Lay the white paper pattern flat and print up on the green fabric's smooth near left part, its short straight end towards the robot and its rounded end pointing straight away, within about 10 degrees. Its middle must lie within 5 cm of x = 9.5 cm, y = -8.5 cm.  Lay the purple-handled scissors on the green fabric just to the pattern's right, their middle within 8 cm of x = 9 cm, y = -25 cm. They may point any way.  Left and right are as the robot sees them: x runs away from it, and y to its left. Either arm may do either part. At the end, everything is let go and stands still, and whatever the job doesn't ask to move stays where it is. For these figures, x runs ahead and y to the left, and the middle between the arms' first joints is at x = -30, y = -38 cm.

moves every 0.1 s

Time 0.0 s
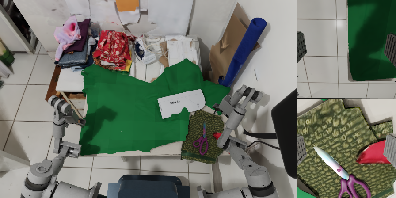C562 R606792370499600498569499427081e596763325 L392791357499600500600501497081e386770319

R488508490500494500500e500509490
R463525465498482501500e501527468 L500497504
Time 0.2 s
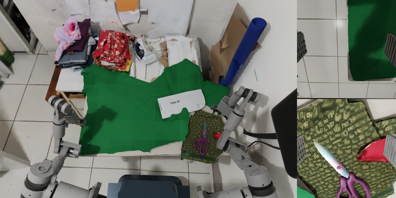C562 R601794367498600498574500433081e595766321 L392791357499600500600501497081e386770319

R443538439496472503500e501537450 L500497504
R453531441495476503500e501530456 L500499503
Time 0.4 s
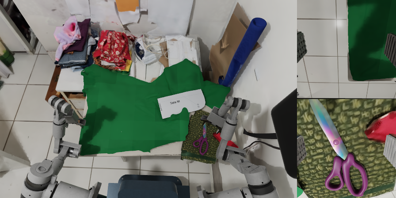C562 R588802354496600494586500450081e595773313 L392791357499600500600501497081e386770319

R481515470497490501500e501513479
R498504495
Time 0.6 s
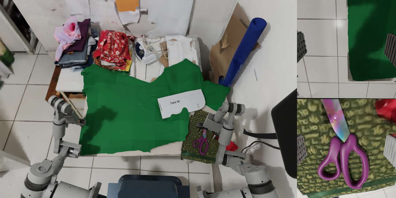C562 R585804349496600492589500454081e595775308 L392791357499600500600501497081e386770319

R502501501
R502500501
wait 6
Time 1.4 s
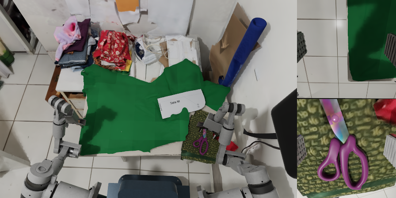C562 R585804350496600493589500454081e595775308 L392791357499600500600501497081e386770319

L505499503e502499502
L520500513501502499500e507497507
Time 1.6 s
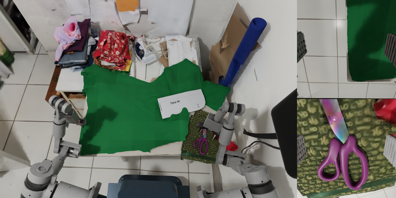C562 R585804350496600493589500454081e595775308 L393791359499600501600501497081e387769320

L540500526503504498500e513493512
L560499534503506498500e519489518
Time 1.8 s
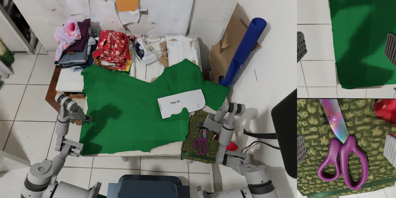C562 R585804350496600493589500454081e595775308 L400791363500600503600500496081e388768322

L578499537503507497500e525484523
L594499536503507496500e531480526
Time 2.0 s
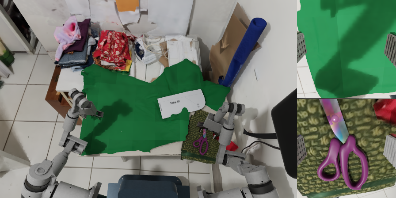C562 R585804350496600493589500454081e595775308 L421792372504600505599497490081e395764328

L604501529502506497500e535476527
L610503521502504497500e538472526
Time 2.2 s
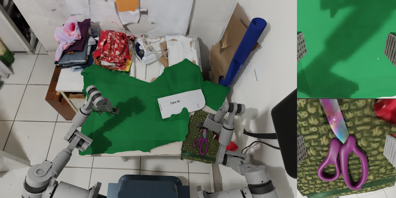C562 R585804350496600493589500454081e595775308 L444792378507600506599494487081e403759333

L610505512502501497500e541469524
L604508504501499498500e542466522
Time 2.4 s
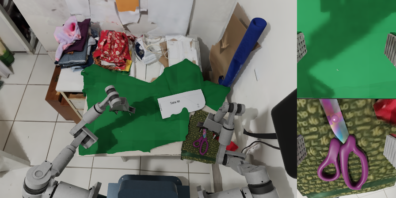C562 R585804350496600493589500454081e595775308 L468794379510599507599491488081e411753338

L595511501501496499500e543464519
L584513501502492500500e543463515
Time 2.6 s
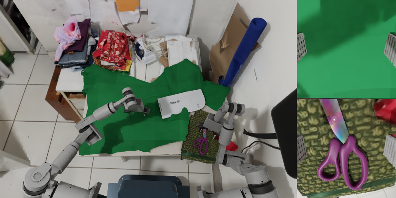C562 R585804350496600493589500454081e595775308 L487797379511599508599490493081e420745341

L571513504503490500500e540464511
L558510508504489499500e537466507
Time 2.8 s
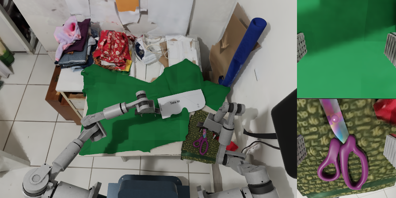C562 R585804350496600493589500454081e595775308 L502800379511599511599489501081e428738343

L546507513505488499500e533469504
L537504516506488499500e529472501
